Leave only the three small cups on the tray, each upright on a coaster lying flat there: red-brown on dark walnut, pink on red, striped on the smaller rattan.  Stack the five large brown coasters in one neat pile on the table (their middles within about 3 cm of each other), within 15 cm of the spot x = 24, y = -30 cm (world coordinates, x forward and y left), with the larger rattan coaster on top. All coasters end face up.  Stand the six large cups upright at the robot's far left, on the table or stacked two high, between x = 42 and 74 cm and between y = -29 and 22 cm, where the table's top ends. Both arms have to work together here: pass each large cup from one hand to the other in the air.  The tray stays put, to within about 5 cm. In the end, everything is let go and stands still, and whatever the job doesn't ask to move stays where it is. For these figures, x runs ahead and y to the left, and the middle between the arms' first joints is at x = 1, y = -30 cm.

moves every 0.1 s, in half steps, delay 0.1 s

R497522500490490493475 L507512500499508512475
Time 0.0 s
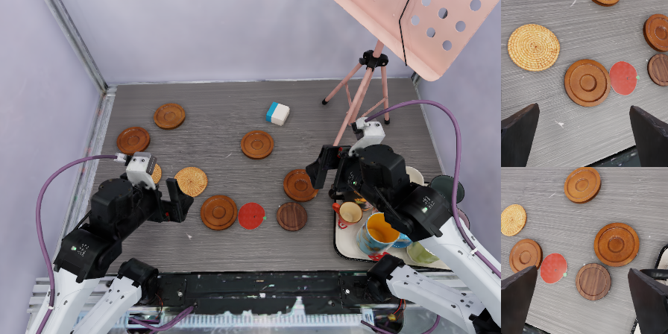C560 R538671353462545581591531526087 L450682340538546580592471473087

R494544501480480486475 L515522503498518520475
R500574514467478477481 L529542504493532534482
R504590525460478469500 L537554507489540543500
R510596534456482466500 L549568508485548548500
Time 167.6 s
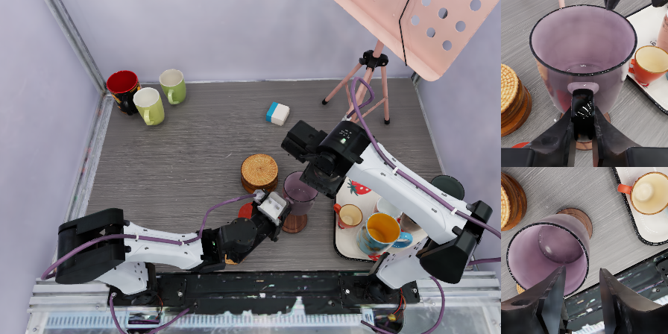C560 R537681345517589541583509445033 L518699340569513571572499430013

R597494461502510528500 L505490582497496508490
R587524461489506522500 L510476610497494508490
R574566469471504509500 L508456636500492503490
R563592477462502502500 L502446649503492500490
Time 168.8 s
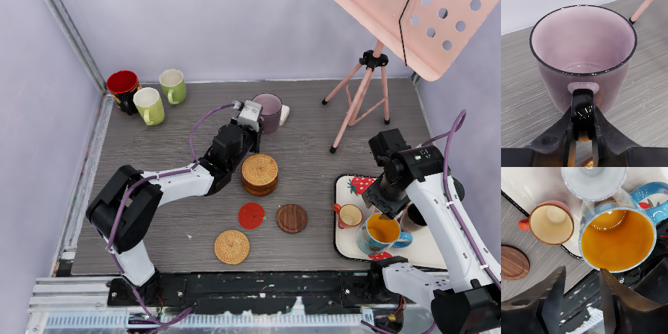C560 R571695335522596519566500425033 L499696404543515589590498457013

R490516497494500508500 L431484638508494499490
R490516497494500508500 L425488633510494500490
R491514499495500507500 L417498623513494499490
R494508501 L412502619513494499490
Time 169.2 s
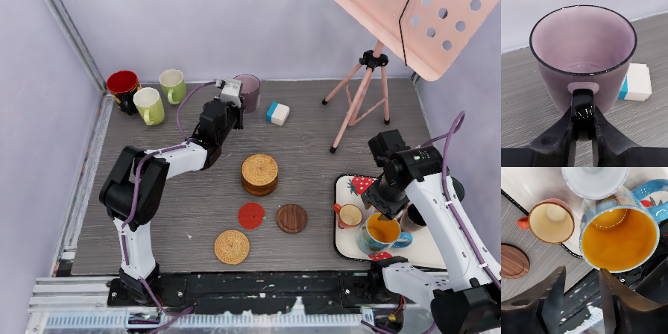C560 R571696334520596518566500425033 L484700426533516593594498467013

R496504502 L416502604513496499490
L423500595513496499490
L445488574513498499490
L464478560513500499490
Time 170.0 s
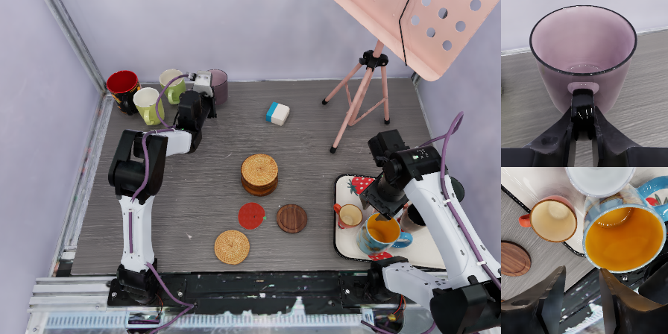C560 R570697335518597517566501425033 L461714445520519596598498480013

L517444517516510499490
L517444517516510499490
L516448516513508499490
L510462510510506500490
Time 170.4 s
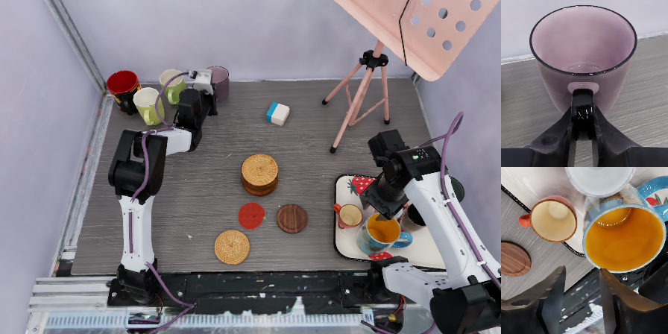C560 R570697335518597517566501425033 L462710446523516596597498477013

L503482502
L501496498
hold
hold
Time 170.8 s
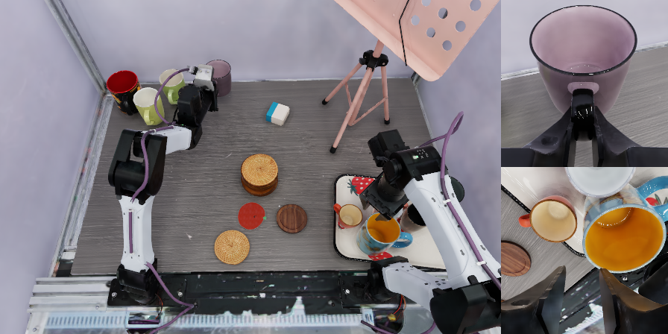C560 R570697335518597517566501425033 L464707448525512596597499475013

hold
L497500498
L497500498
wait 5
R501516513504500501500 L500510500504498498490
R501532526510498503500 L500520503510500497490
R503546524510498503500 L500550503507500497490
R502546521510498503500 L500584503503500500490
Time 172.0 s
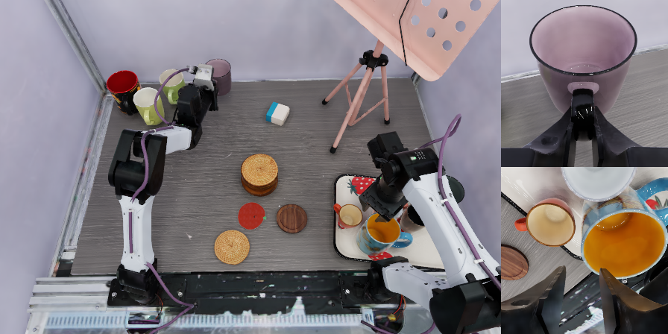C560 R571701335518597516566500425033 L464705448525510596597499475013

R499538519510498503500 L501614498494500501490
R496534517510500503500 L500632493486500502490
R497534508506500502500 L498620489483500503490
R498536496502500501500 L498596489486500502490
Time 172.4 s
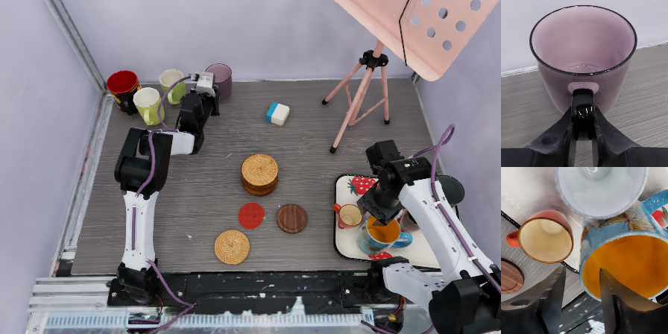C560 R571708335518597516566500425033 L464715448525510596597499475013

R500522497 L499566492492500501490
R498508503 L497550493
R496498509506500502500 L497546493
R496496509506500502500 L497548493
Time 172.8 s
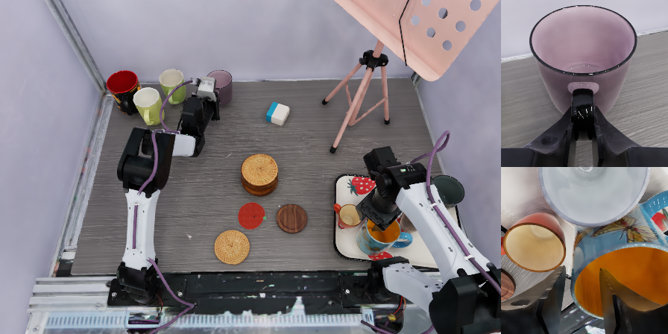C560 R572712333519597514566498425033 L464719448525512596597499475013

R497496508 L499550492494500501490
R497496508 L499550492494500501490
R498496506 L499548492492500501490
R497496505 L499536492493500503490
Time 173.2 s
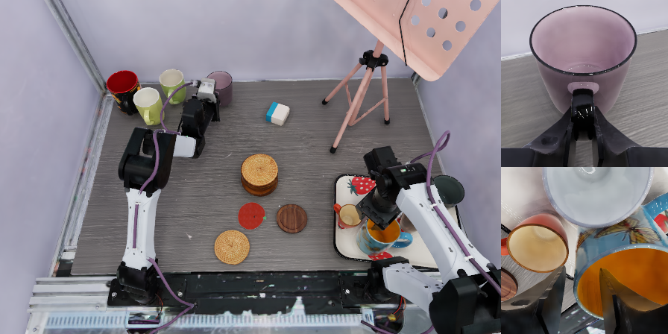C560 R571712334519597515566499425033 L464721448525512596597499475013

R498498503 L500516497
L500508497
L500508497
L500508497
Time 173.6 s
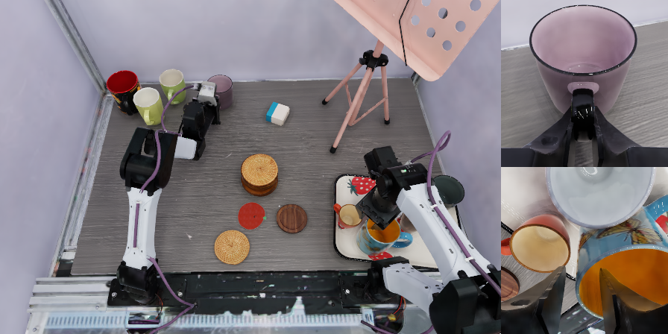C560 R571712334518597516566500425033 L464724447525513596597499475013

L500508497
L498508499
L498508499
L498508499
L500508497
L500508497
L500508497
R500498500500500500466 L498508499497500500530
R500498500500500500466 L498508499497500500530
R500498500500500500478 L500504500498500499527
R500498497500500500494 L501502498
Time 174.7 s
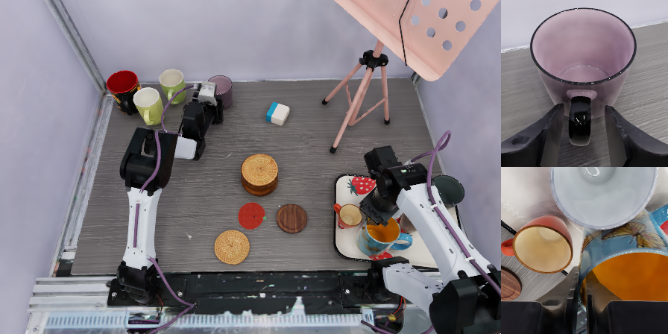C560 R571712335518597517566501425006 L464723447525512596597499475041

R500498497500500500494 L499482484504500498500
R498498499500500500494 L495462469507500497500
R501482496 L498460447506506499500
R500464493 L504444436507512500500
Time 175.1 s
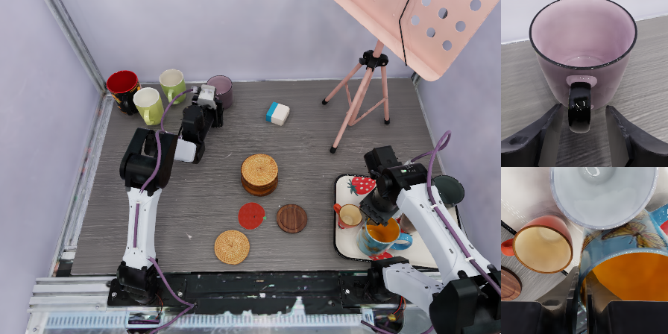C560 R571712335518597517566501425006 L462727443525515596597499475042

R501446488 L530420413509532504500
R500432486498500499494 L556414387510550507500
R502428477496500499494 L574426359502564511500
R506432465490500497494 L584438341498572513500
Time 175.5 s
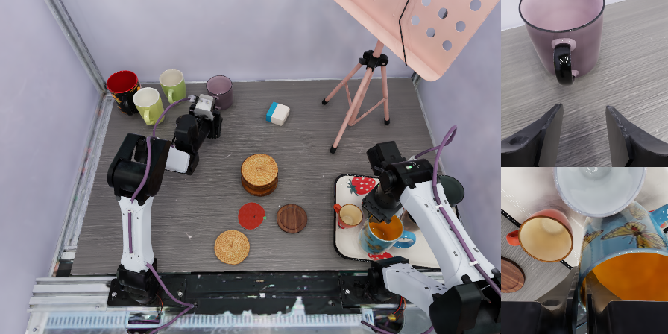C560 R571706335518597518566502425006 L464721430536515592593502464042

R507430459487500498494 L588452329492574514500
R507428456485500497494 L585470322486574517500
R502424477491500499494 L577480319481574516500
R498426496497500500494 L573484316478572517500
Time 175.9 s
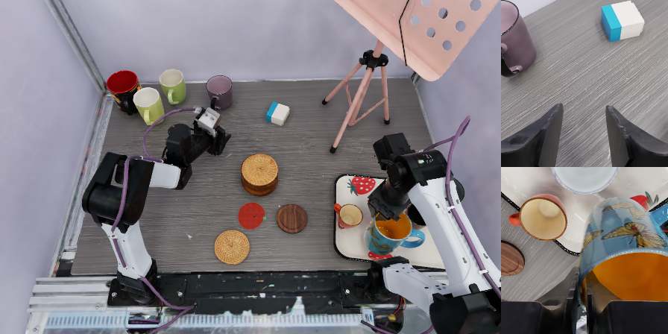C560 R572695331518597516566500425006 L474711407562518576577507436042

R497450505500500500494 L568484312478570517500
R497472508503500500494 L564484310477570518500
R498490499 L563480309477570518500
R500494497 L556480311477568518500
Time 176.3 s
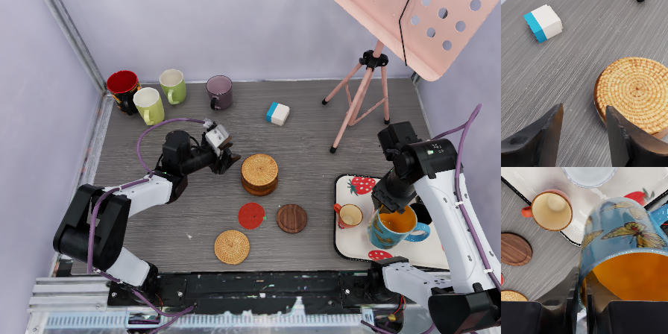C560 R571688333518597517566501425006 L485702383582523553552511415042

R498494499 L552478314479566519500
R500494500 L550470320482564519500
R500494500 L549458346488558513500
R500494500 L547440369493550510500
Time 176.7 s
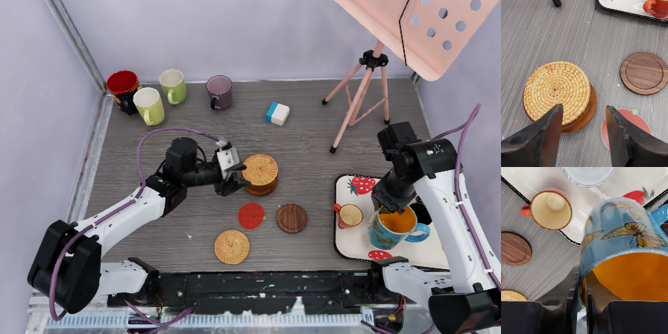C560 R571688333518597517566501425006 L494695359592530525523512403042

R500494500 L539438407498538503500
R500494500 L533438433503528500500
L517460458500516497500
L508476471497510500500
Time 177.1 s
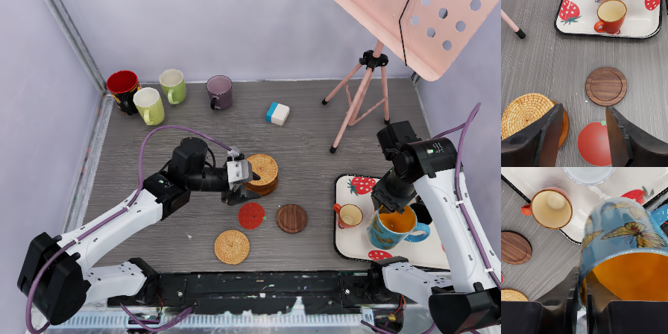C560 R571687333518597517566501425006 L501686347595529510505516401042

L501486478494506501500
L501490481493506503500
L501488481494506501500
L501488481494506501500
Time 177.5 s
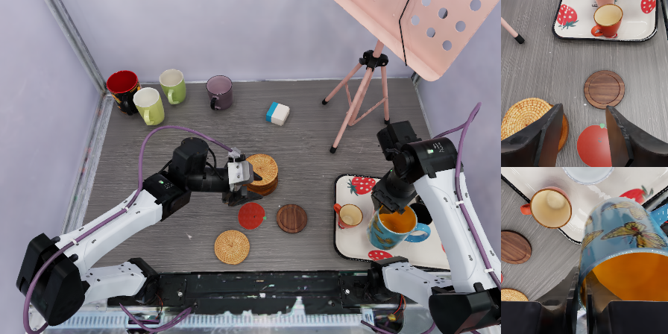C560 R571687332518597517566501425006 L501685346595529509504516401042

L502488484494506501500
L499490487496504499500
L499496492
L499502494
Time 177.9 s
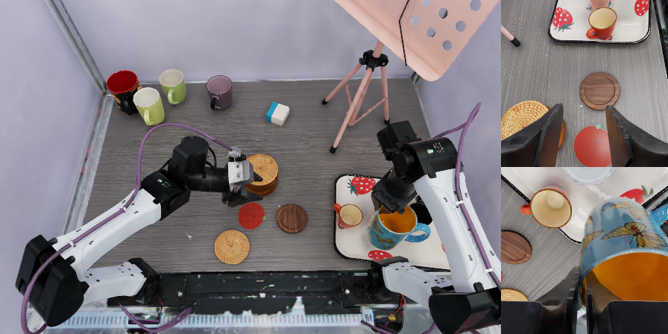C560 R571687332518597517566501425006 L502683344595529506502515401042

L500504497
L500506500
L500504500
L500504503
L502504501
L500504500
L500504503
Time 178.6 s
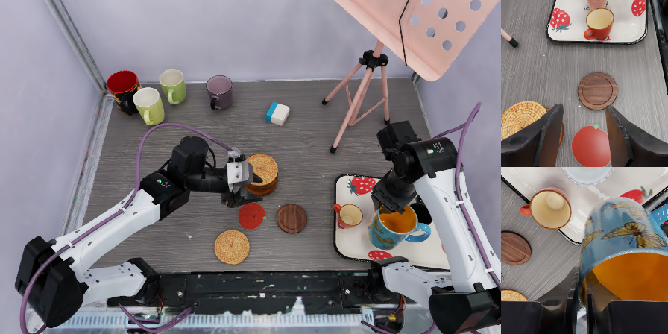C560 R571687332519597517566500425006 L501683344596529506501514401042

L500504503
L500504503
R495498504500478500494 L500504503
R494496505500458497494 L500504503
R486494510502434494494 L500504503
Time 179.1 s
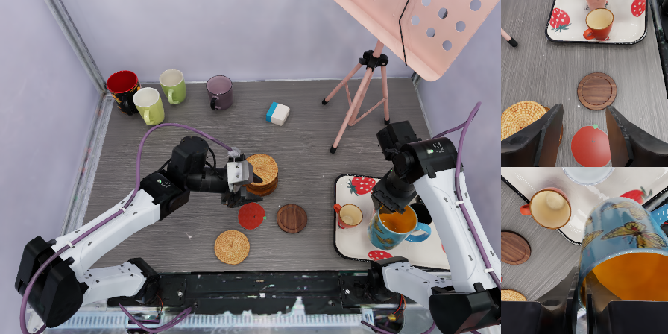C560 R571687332518597517568500427006 L501683344596529506502514401042

R479492512502420494494 L499504502
R472488515505410493494 L499504502
R470486518505404493494 L500506500
R467486518505402493494 L500506500
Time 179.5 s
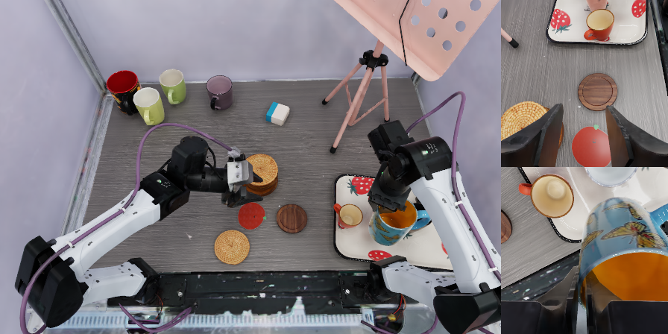C560 R569686332515596523589496455006 L502683344596529506502514401042

R464486519503402495494 L500506500
R461488517504404498494 L500506500
R458486517504402498494 L498506499
R457486516506402499494 L498506499
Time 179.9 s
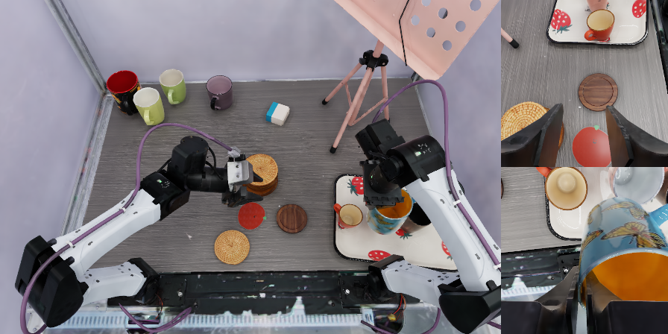C560 R565684334508596528600492499006 L502683344596529506502514401042

R456484517506402499494 L498504499
R456484520507402500494
R453484521507402500494
R451486524509400501494
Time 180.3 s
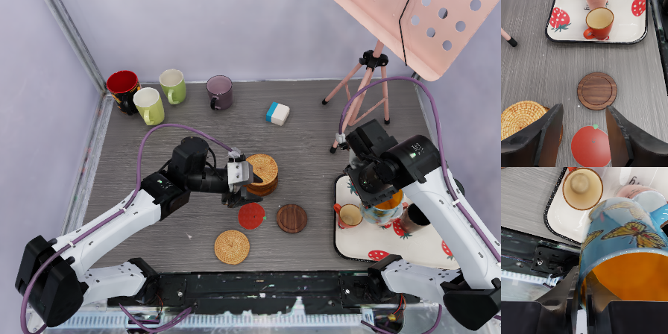C560 R561682335499596529590488542006 L501684344596529506502514401042

R448488524509400504494
R445494525509400504494
R444496527511400505494
R441502527512398504494
